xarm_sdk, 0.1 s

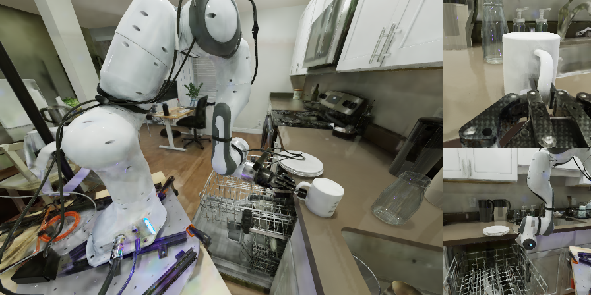R 474 -287 39, 34 -94 -3, -94 -34 0, 15. Camera 27 -416 404, 52 72 -45, 81 -59 0
arm.set_servo_cartesian([473.7, -287.4, 39.4, 179.1, -88.5, -69.2])
arm.set_gripper_position(141)

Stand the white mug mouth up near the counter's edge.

arm.set_servo_cartesian([477.6, -286.1, 46.5, 205.8, -87.8, -95.4])
arm.set_gripper_position(0)
